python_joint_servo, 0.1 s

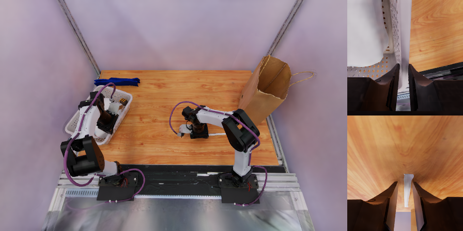R joints 40 110 68 -54 7 -54, 255 -161 12, 0 -16 -99, 100 7 -1, 28. L joints 14 81 61 -62 5 34, 228 364 109, 16 -6 -99, -35 -94 0, 15. Camera -172 12 954, 51 1 -86, 1 -100 -1
right.servo_j([0.695, 1.922, 1.184, -0.934, 0.124, -0.944])
right.gripper.move(0.028)
left.servo_j([0.241, 1.406, 1.070, -1.090, 0.094, 0.592])
left.gripper.move(0.015)

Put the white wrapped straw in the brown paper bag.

right.servo_j([0.691, 1.936, 1.160, -0.873, 0.113, -0.940])
right.gripper.move(0.027)
left.servo_j([0.244, 1.412, 1.063, -1.086, 0.096, 0.595])
left.gripper.move(0.000)
